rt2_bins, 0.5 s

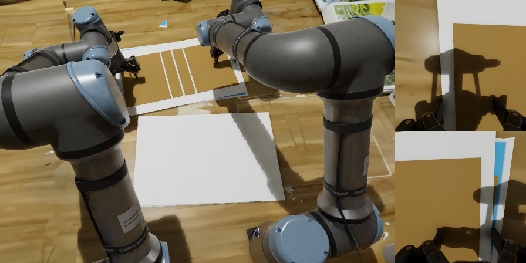R 719 -289 11, -1 12 -99, 4 -99 -12, 80. L 699 116 13, 0 -17 -99, 5 -98 17, 80. Camera 0 -7 852, 45 -11 -89, -21 -98 1

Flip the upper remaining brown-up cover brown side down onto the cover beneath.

0 128 128 128 128 128 128 23 128 130 142 82 127 128 22
